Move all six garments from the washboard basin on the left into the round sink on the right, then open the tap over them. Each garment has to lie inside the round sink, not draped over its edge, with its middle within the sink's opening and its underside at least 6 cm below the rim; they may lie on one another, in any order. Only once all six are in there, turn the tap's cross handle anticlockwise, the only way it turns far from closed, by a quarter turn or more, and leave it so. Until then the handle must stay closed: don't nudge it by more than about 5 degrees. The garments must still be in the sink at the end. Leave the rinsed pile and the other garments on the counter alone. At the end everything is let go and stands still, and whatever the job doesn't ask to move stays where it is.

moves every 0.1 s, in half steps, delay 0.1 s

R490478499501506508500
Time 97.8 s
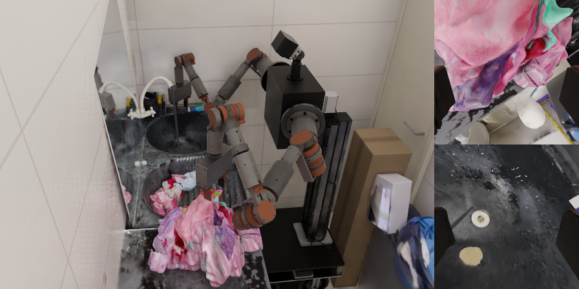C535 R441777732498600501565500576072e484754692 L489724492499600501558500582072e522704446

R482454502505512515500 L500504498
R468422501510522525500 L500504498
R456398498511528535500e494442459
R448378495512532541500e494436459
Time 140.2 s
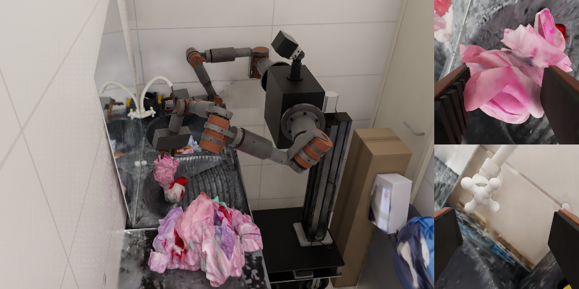C535 R419762715408496460469444577061e461694726 L438750593475594525589511545044e494662512

L527430613521504492490
L531444617519506494490
L533452620517508494490
L537472622517506494490
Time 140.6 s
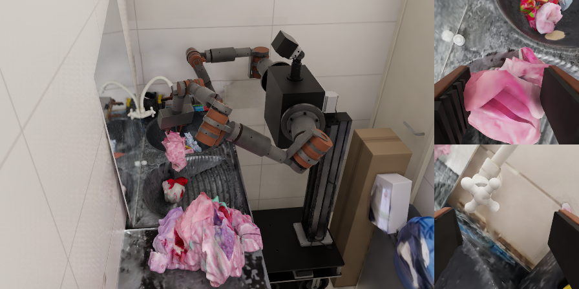C535 R419762715408496460469444577061e461694726 L444737617482590539591500542044e493662522

L540490626517504494490
L543520621513504493490
L545544615513502493490
L545572599511500493490
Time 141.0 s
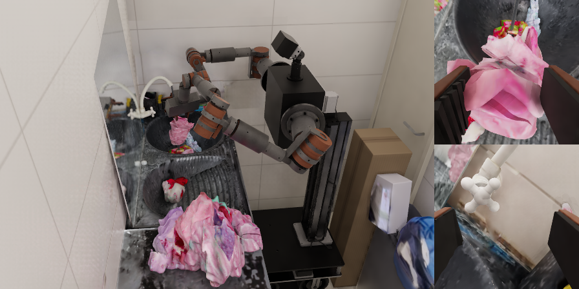C535 R419762715408496460469444577061e461694726 L453739644488586550591490540044e491667537

L542592586507500493490
L539604574503500492490
L538610566503498492490
L538612562503498492490
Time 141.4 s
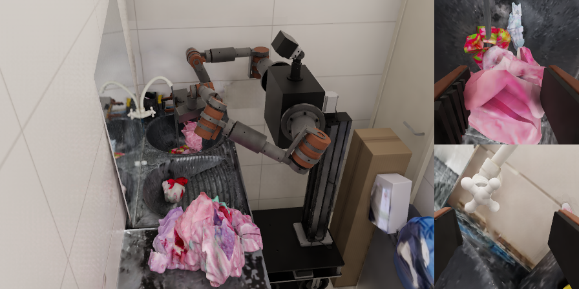C535 R419762715408496460469444577061e461694726 L461760662492584554590483540044e490679552

L538612562503498494490
L537610560503498494490
L539610558503500494490
L531606533
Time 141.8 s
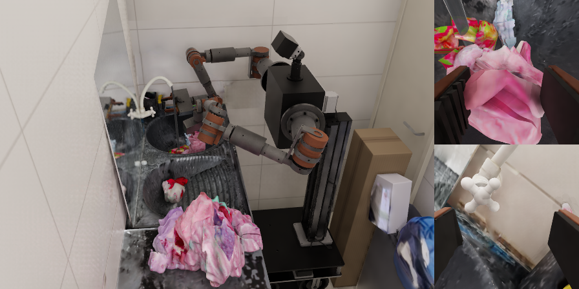C535 R419762715408496460469444577061e461694726 L468784675494582556589478541044e491693564

L527602507500500496490
L517582492
L509566487
L505548492
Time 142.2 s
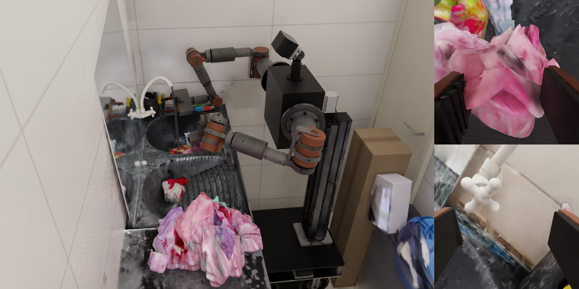C535 R419762715408496460469444577061e461694726 L472803675495582557588477541044e492705569

L502538498
L500520500e498526496
L502506500e497514494
hold
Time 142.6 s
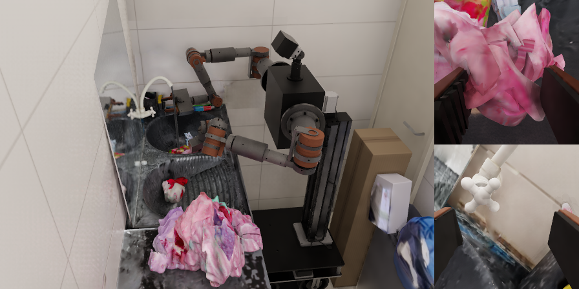C535 R419762715408496460469444577061e461694726 L473807675495583556588477541044e492709569

hold
hold
hold
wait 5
L500500500500500500516
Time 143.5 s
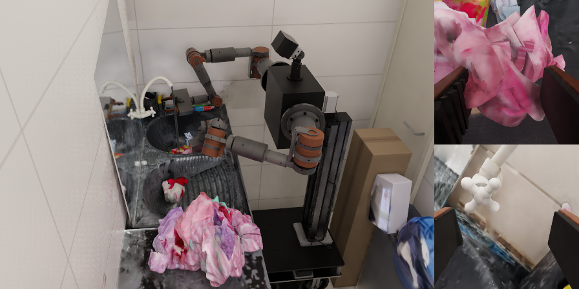C535 R419762715408496460469444577061e461694726 L473807675495583556588477541044e492709569

L500500498500500500516
L500500500500500500510
hold
hold
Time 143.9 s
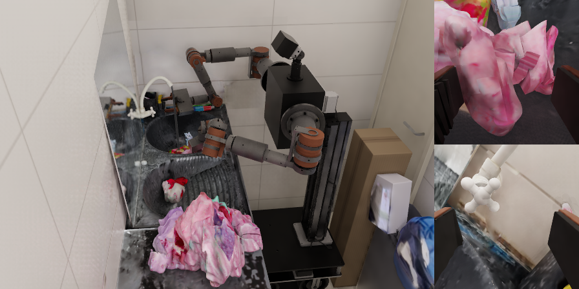C535 R419762715408496460469444577061e461694726 L472807675495583556588477541060e492709568

hold
L493480487
L490460475
L480434460
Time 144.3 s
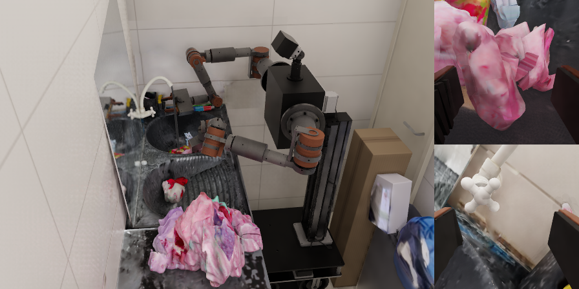C535 R419762715408496460469444577061e461694726 L471803672495583556588477541060e490705564

L473414447
L468400439
L466390435
L461406424499494506500
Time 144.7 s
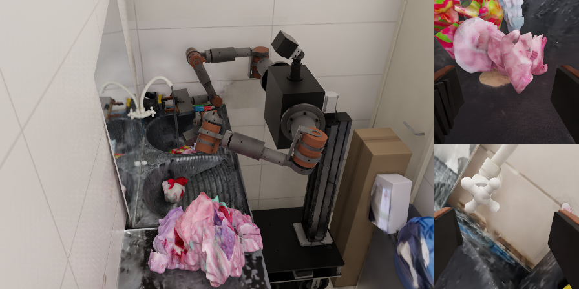C535 R419762715408496460469444577061e461694726 L466783659495583556588477541060e487690551

L456426415499490512500e501420424
L455466403491484505500e504442436
L460502396488476497500
L458520388487472491500
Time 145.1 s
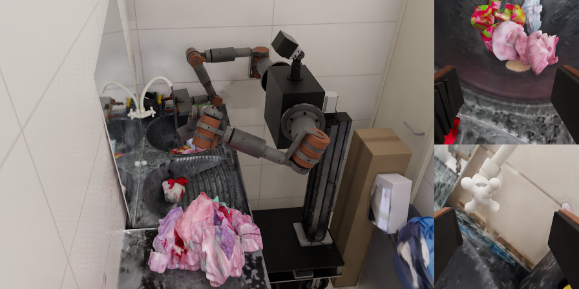C535 R419762715408496460469444577061e461694726 L458775639487585551583481553060e487678537

L457532379483470486500
L457534379483468486500
L459532380483468486500
L464528392485472487500
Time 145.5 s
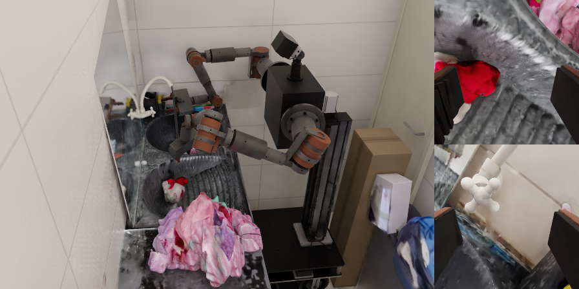C535 R419762715408496460469444577061e461694726 L447782610486593534564482575060e486676526

L467526406489476489500e494514459
L476518433493482493500
L486512455494488495500
L492506479496496498500
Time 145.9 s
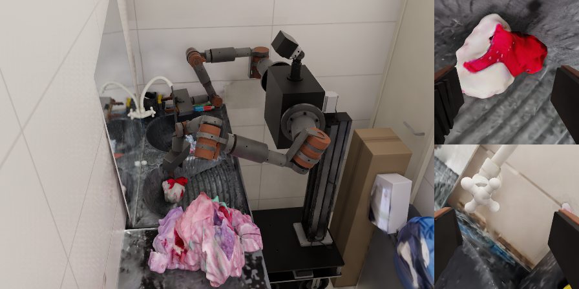C535 R419762715408496460469444577061e461694726 L443786597487596527554484583060e486677521

L498502498
hold
hold
hold
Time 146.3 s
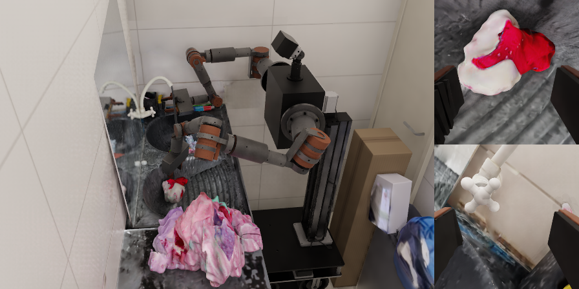C535 R419762715408496460469444577061e461694726 L442786596487596526553484583060e485678520

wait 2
L501520490501496494500
L500538480501492488500
L501562472502490482500
L503580466502488478500
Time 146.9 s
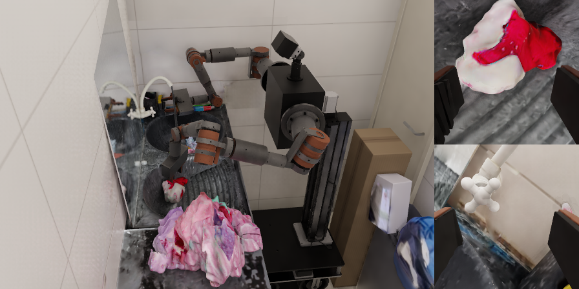C535 R419762715408496460469444577061e461694726 L442794593494596526548480585060e484684519

L503584486503490484500
L501582506503494492500
L503564510
L503548510
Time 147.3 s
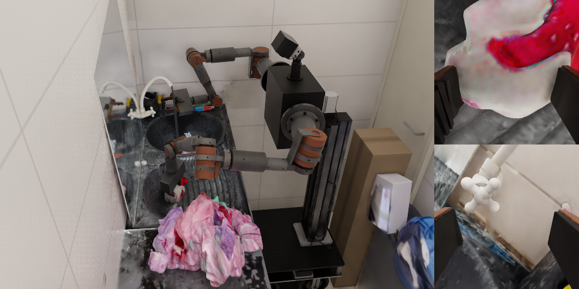C535 R419762715408496460469444577061e461694726 L443810591500596528541474587060e481697519

L503536510
L501528508
L502516504500500500460
L502504500500500500460
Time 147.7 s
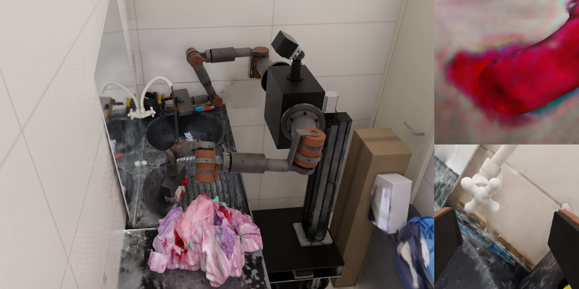C535 R419762715408496460469444577061e461694726 L443815595500596529542474587039e481702522

L500500500498500500461
L498502500498500500466
L498502498500500500466
L500502498500500500466
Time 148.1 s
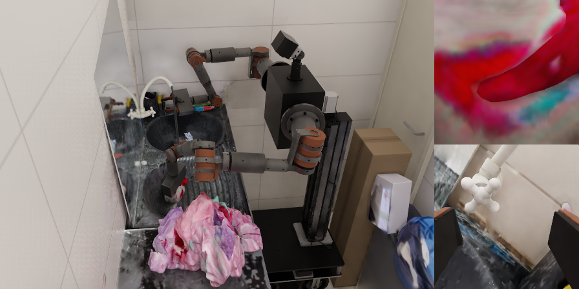C535 R419762715408496460469444577061e461694726 L443815595500596528543474587035e481702523

hold
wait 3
L502478504498502502490
L503454508495506506490
L502422516495514510490
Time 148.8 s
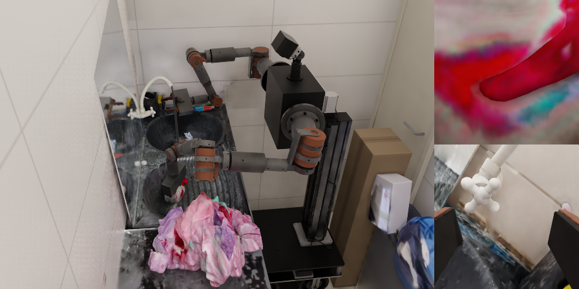C535 R419762715408496460469444577061e461694726 L443812593499597526544477587035e481697524

L506398521493518511490
L505382533491522515490
L504374541490524519490
L506386567492526523490
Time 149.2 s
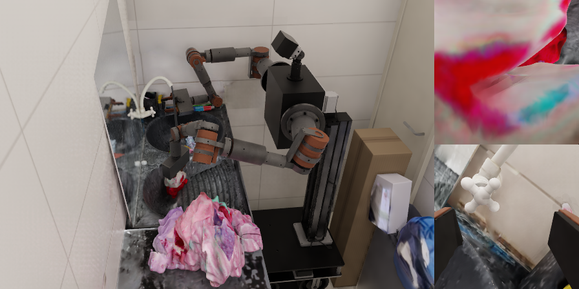C535 R419762715408496460469444577061e461694726 L445788600493598520560489579035e485681529

L506400587492528525490
L506426609493528527490
L506448623497526528490
L508466627499526528490
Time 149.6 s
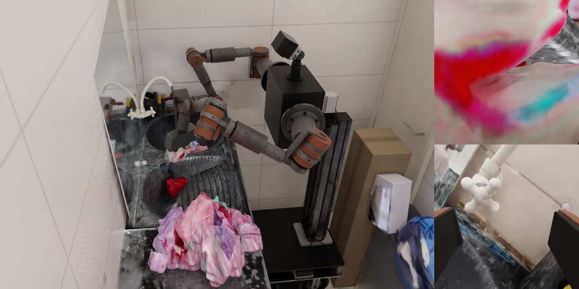C535 R419762715408496460469444577061e461694726 L446771626475595519577508564035e492670548

L506474629499528528490
L502504629504534524490
L496534626510538523490
L492568608517540516490e479592532
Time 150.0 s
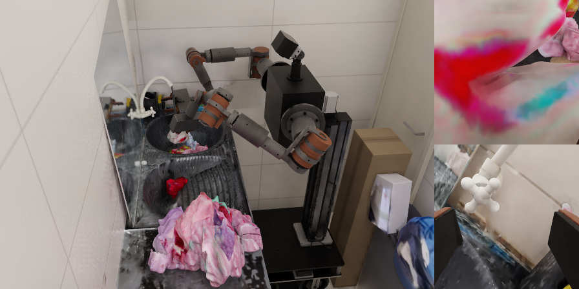C535 R419762715408496460469444577061e461694726 L446771651464588531587520546035e495676561

L487590593519542510490e465622511
L494610568514530505490
L498616546510518503490
L506612527504510500490
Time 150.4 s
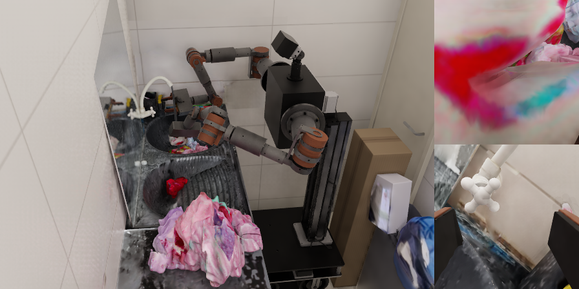C535 R419762715408496460469444577061e461694726 L444792668468581549594522525035e492698567

L509608513e506596517
L507588509e507582511
L510570505
L504548502
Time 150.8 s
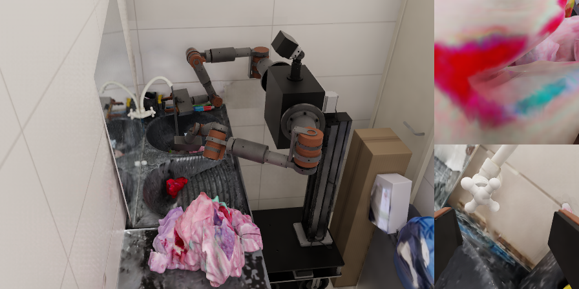C535 R419762715408496460469444577061e461694726 L444811669469581549594521525035e493715570

L502540500
L500522498
L502506500
hold
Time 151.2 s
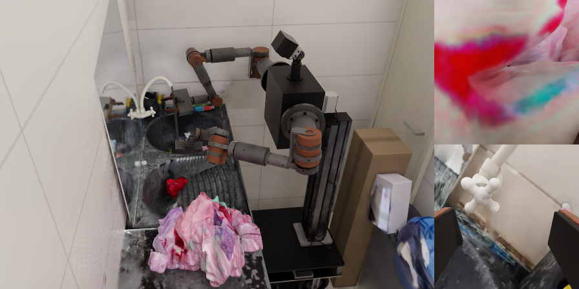C535 R419762715408496460469444577061e461694726 L444817669469582549594522525035e494720571

hold
hold
hold
L502500500500500500519
L500500500500500500519
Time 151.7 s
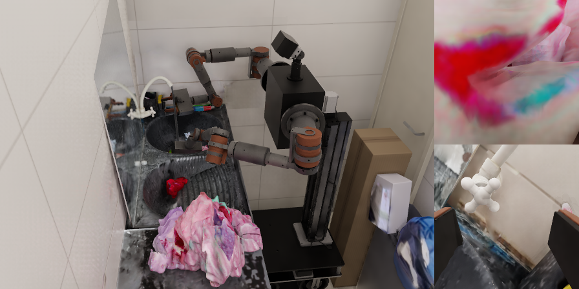C535 R419762715408496460469444577061e461694726 L444816669469581549594522525041e494720571

L500500500500500500511
hold
hold
hold
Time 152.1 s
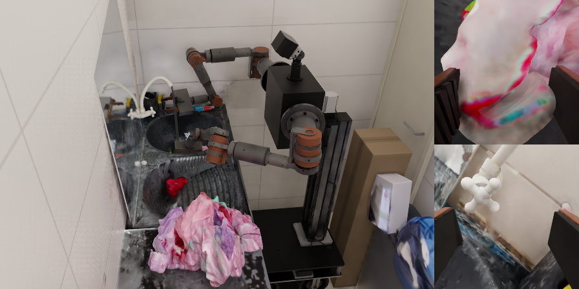C535 R419762715408496460469444577061e461694726 L444816669469581549594522525053e494719571

L494474497
L490452495
L483418492500502502500
L479394486
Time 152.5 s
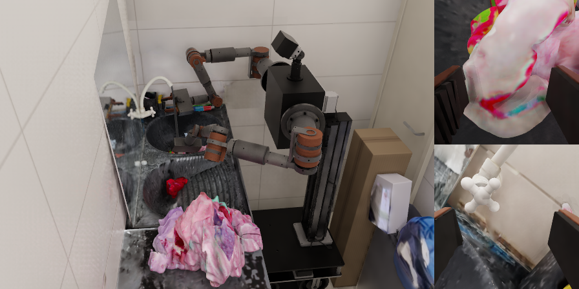C535 R419762715408496460469444577061e461694726 L443807668469582549595522523053e492711567

L490386459499512512500
L499388430494520522500e468386411
L501398404490520521507e476394397
L508408396492520519507
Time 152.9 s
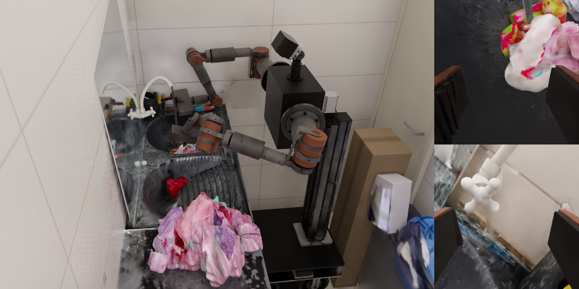C535 R419762715408496460469444577061e461694726 L444784655466580550594533511058e487692552

L505444380490504495506
L496470367489484473500
L495498383490470459500
L493524399491460447500
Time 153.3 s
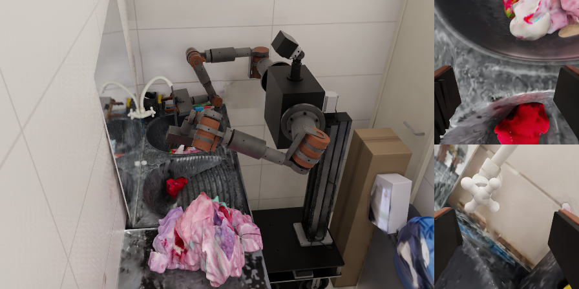C535 R419762715408496460469444577061e461694726 L443776628475588540597519516064e485682534

L495536407493456443505
L492536413493456445505
L491536421493462451500
L492532433494466457500
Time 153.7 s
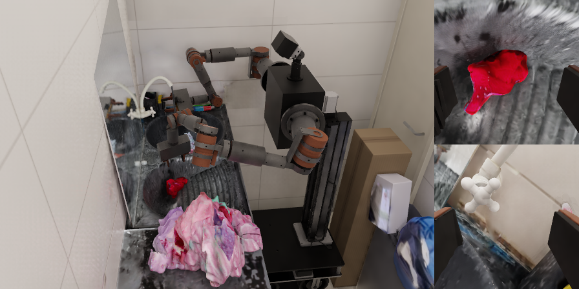C535 R419762715408496460469444577061e461694726 L442784608504595530587482546068e482691527

L495524451497474468500
L497518470498484480500
L499508486499492490500
L498502498
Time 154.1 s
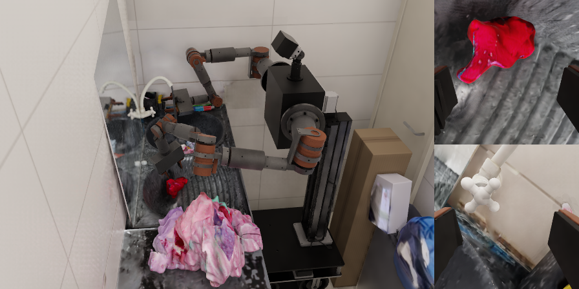C535 R419762715408496460469444577061e461694726 L441788600516594529575469559069e481698526

hold
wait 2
L498522502502494504500
L498546502503486508500
L500572504503480510500
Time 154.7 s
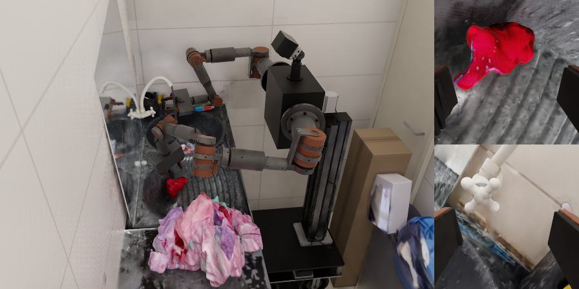C535 R419762715408496460469444577061e461694726 L440794602509594533572470563069e481700525

L497592508503478514500
L503586512501488508500
L506572517
L503552514
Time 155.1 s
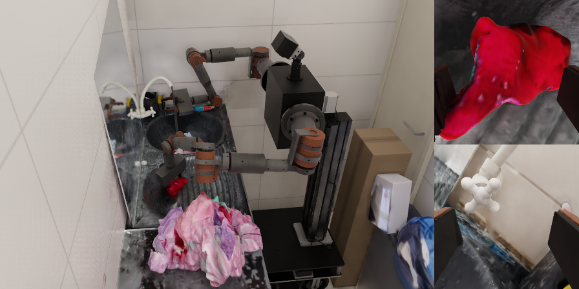C535 R419762715408496460469444577061e461694726 L440809605502594535567473569069e481705524

L503536512
L501528510
L503524508
L504514504500500500460
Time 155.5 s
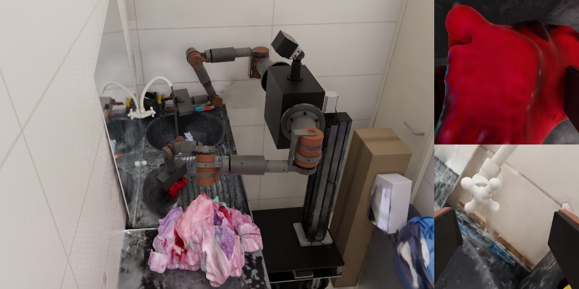C535 R419762715408496460469444577061e461694726 L440816607502594535568473569069e481710528

L500504500500500500460
L500500500500500500460
L500500500500500500460
L500500500500500500460
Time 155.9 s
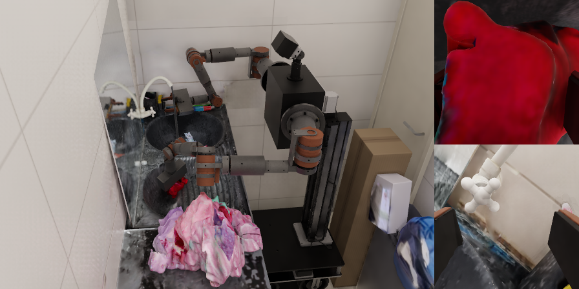C535 R419762715408496460469444577061e461694726 L440816607502594535568473569057e481711529

hold
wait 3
L502478502496504504506
L505454507491508507500
L509422513487512511500
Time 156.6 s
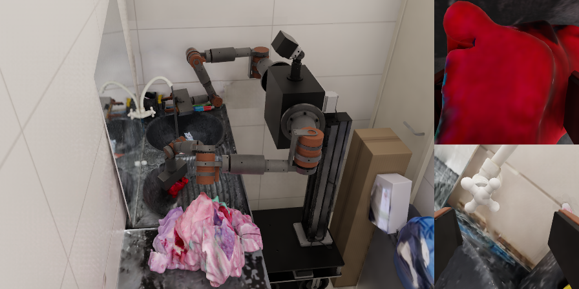C535 R419762715408496460469444577061e461694726 L442811607500596530571479567058e481703531

L510396517483516514500
L512380521480520518500
L514372523478522520500
L516384546482520524500
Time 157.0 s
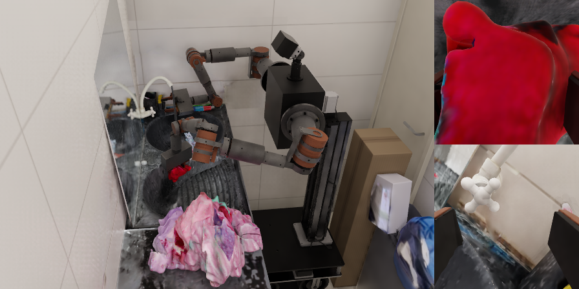C535 R419762715408496460469444577061e461694726 L445789611493598516581496559058e485686539

L520402568487516527500
L529432595493514527500
L531458617497512530500
L533496624508514523500
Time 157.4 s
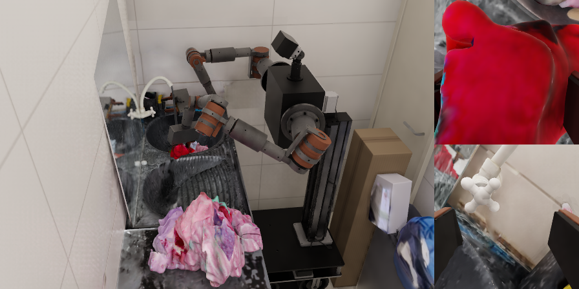C535 R419762715408496460469444577061e461694726 L452773635472595515585518549057e493674556

L530526625517516514500
L524554613526518502500
L522572609533522493500e469594507
L519582596531520489500e466616499
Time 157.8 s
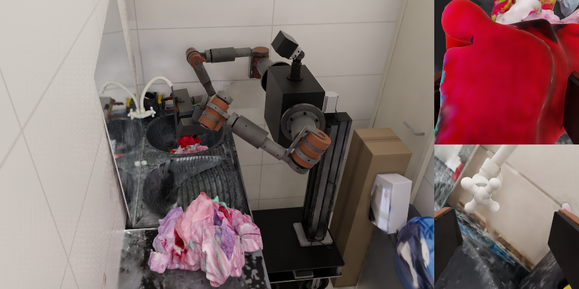C535 R419762715408496460469444577061e461694726 L455783657472590535591512541057e495683565

L519584592531516489500
L512592559521510494500
L507602529510506497500
L505586513e503586508
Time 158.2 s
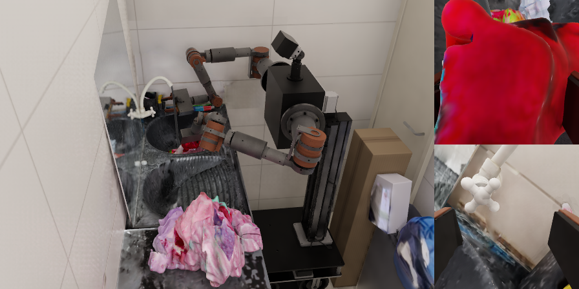C535 R419762715408496460469444577061e461694726 L457804671480583552594501533057e491706567

L504568502e506570505
L504552500
L502540500
L500520500
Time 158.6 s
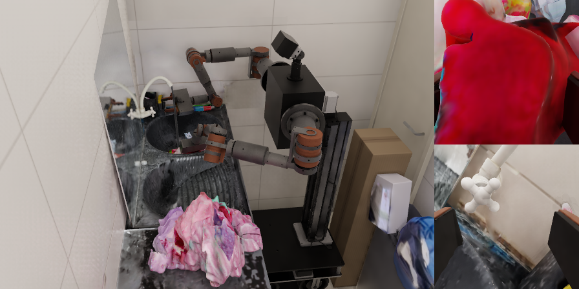C535 R419762715408496460469444577061e461694726 L457813672481583552594501533057e492716568

L500504500
hold
hold
hold
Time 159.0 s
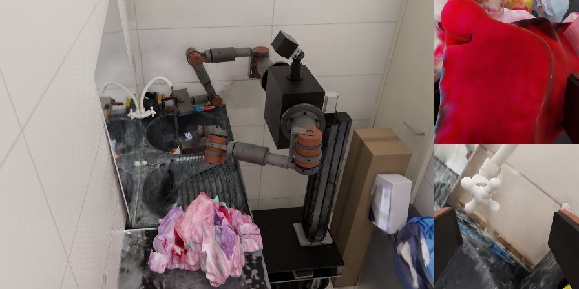C535 R419762715408496460469444577061e461694726 L457814671481583552594501533057e492718568

hold
L500500500500500500516
L500500500500500500516
hold
hold
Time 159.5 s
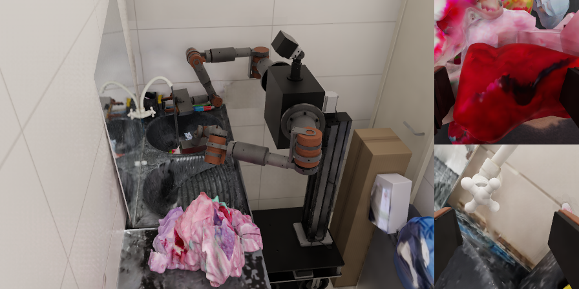C535 R419762715408496460469444577061e461694726 L457814671481583552594501533072e492718568

hold
hold
L498478498
L494454497
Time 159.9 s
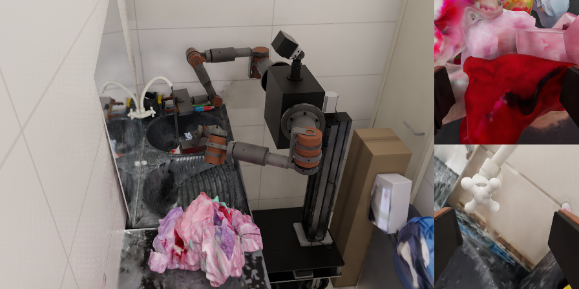C535 R419762715408496460469444577061e461694726 L458813671481583552595501532072e492715567

L491422493
L489400485
L490394457496500502500
L494396431492500503500e478410432
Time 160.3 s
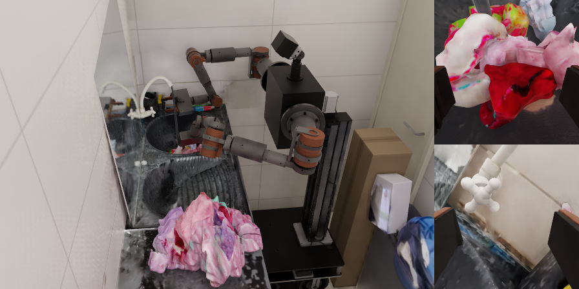C535 R419762715408496460469444577061e461694726 L457794666481584550595502532072e489702560

L498398415491500505500e483408420
L500406410493500505500
L498418417493500507500
L499426426493498505500
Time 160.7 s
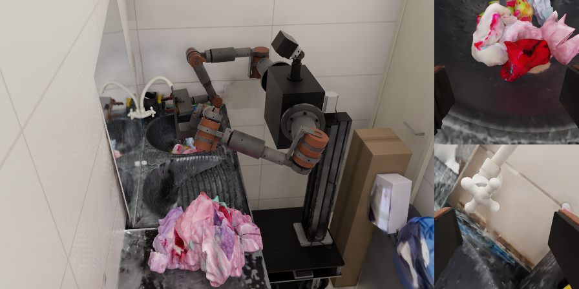C535 R419762715408496460469444577061e461694726 L457774647478587545594507532072e487684545

L501446448
L499462466498500502500
L500482484
L500496498
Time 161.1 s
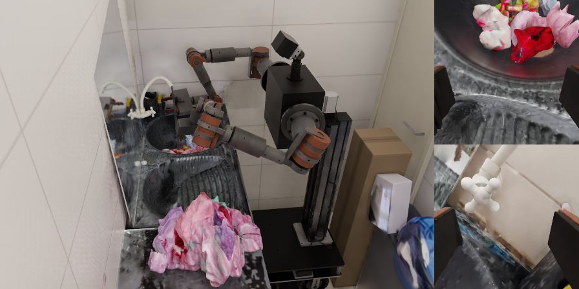C535 R419762715408496460469444577061e461694726 L457766639476587542594510532072e487676537

hold
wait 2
R485504485504486502500
R471510469506474503500
R458512460508466503500
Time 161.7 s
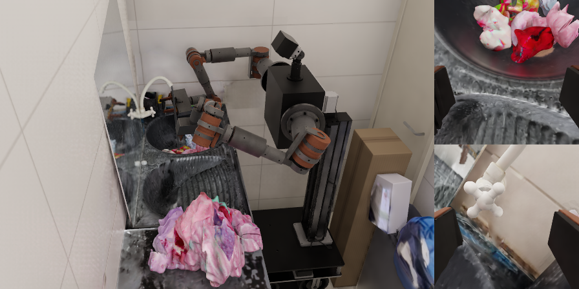C535 R415762712413495451463442572061e461694725 L457766639476587542594510532072e487675537

R450512453508460503500
R459508462504474502500
R472502475500490500500
R478500480496496498500
